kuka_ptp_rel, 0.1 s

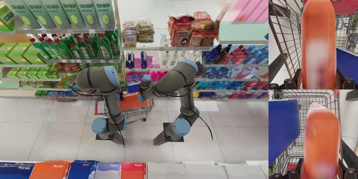R joints -44 -119 -125 -18 99 -234, 418 -9 -365, -4 17 -99, -99 -17 1, 62. L joints -80 -113 -143 -15 80 270, 380 190 -386, 2 -15 -99, 98 17 -1, 62. Camera -178 13 740, 51 4 -86, 2 -100 -3

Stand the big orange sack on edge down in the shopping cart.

R: PTP_REL {A1 0.03, A2 -0.83, A3 -0.02, A4 0.79, A5 -0.08, A6 0.10}
R: GRIP(44.1)
L: PTP_REL {A1 -0.05, A2 -1.32, A3 0.05, A4 1.30, A5 -0.02, A6 -0.08}
L: GRIP(43.9)
